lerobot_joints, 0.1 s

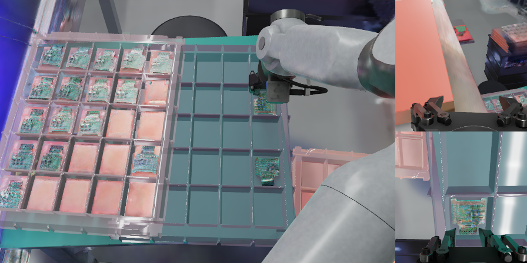R joints 51 50 -124 83 -33 24 -21, 595 -324 18, 32 -1 -95, 4 100 0, 38. L joints 35 75 -7 -115 -135 26 33, 416 321 545, 77 -25 -59, -29 -96 2, 89. Camera 7 -195 902, 48 3 -87, 0 -100 -3
{"right_j1.pos": 51.1, "right_j2.pos": 50.1, "right_j3.pos": -124.1, "right_j4.pos": 83.2, "right_j5.pos": -33.0, "right_j6.pos": 24.4, "right_j7.pos": -21.0, "right_grip.pos": 43, "left_j1.pos": 34.6, "left_j2.pos": 74.6, "left_j3.pos": -7.5, "left_j4.pos": -115.0, "left_j5.pos": -135.4, "left_j6.pos": 25.7, "left_j7.pos": 33.5, "left_grip.pos": 100}

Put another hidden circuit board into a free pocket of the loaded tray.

{"right_j1.pos": 50.9, "right_j2.pos": 50.1, "right_j3.pos": -124.1, "right_j4.pos": 83.1, "right_j5.pos": -32.9, "right_j6.pos": 24.3, "right_j7.pos": -21.0, "right_grip.pos": 43, "left_j1.pos": 34.6, "left_j2.pos": 74.6, "left_j3.pos": -7.5, "left_j4.pos": -115.0, "left_j5.pos": -135.4, "left_j6.pos": 25.7, "left_j7.pos": 33.5, "left_grip.pos": 100}
